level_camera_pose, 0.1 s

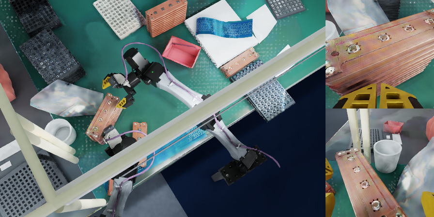R -206 1150 404, -79 27 -54, -57 -4 82, 89. L -218 1211 263, -56 42 71, 79 1 61, 0. Camera 1349, 0 96 29, 100 0 0
R449788351421527446443496582089 L445803316444542571579501561000

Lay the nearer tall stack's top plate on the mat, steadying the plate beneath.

R445793349423525442439496579090 L445804317445542572580501560000
